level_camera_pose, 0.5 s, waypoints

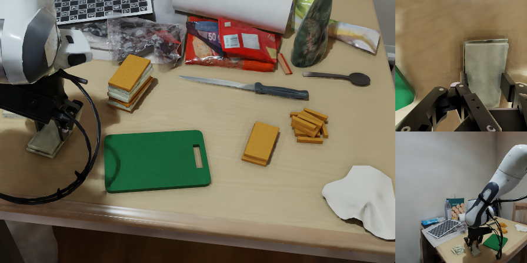R -219 722 616, 0 100 0, -94 0 34, 44. Camera 743, 6 75 66, 100 -8 0
R445680404500600500406500534044

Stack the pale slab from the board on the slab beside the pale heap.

R445680404500600500406500534082
